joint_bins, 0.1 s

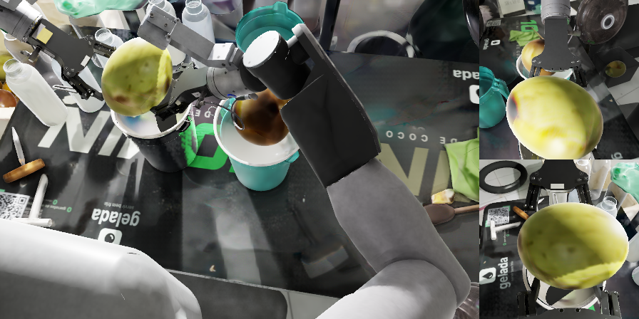R joints 38 31 -45 -100 17 44 51, 413 58 265, 11 76 -64, 99 -15 0, 70. L joints -74 61 88 -81 -46 -2 -72, 419 172 270, -10 -76 -65, -99 12 0, 70. Camera 46 -194 864, 40 15 -90, 23 -97 -6

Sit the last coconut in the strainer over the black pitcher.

128 128 127 130 128 126 129 251 129 127 128 129 128 127 129 255
